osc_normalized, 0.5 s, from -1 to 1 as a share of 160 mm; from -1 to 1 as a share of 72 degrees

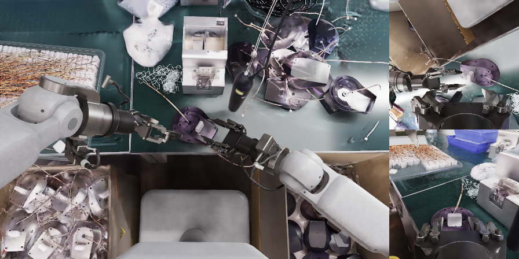R 377 -30 65, 45 74 -50, 85 -52 0, 49. L 344 67 202, 9 -61 -79, 49 71 -50, 87. Camera 177 0 951, 22 0 -98, 1 -100 0

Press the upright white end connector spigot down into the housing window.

[-0.105, -0.170, 0.224, 0.000, 0.000, 0.000, -0.13, 0.000, 0.000, 0.000, 0.000, 0.000, 0.000, -1.00]
